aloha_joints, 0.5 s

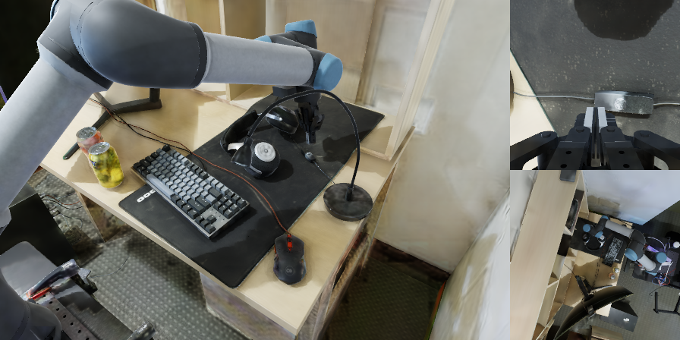R joints -193 -37 57 -104 -109 -161, 776 -130 81, -17 -29 -94, 49 81 -34, 1. Camera 67 -464 627, 60 46 -65, 59 -81 -2
[-3.376, -0.640, 0.990, -1.817, -1.903, -2.818, 0.02]

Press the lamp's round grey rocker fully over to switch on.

[-3.376, -0.606, 1.023, -1.882, -1.903, -2.817, 0.00]
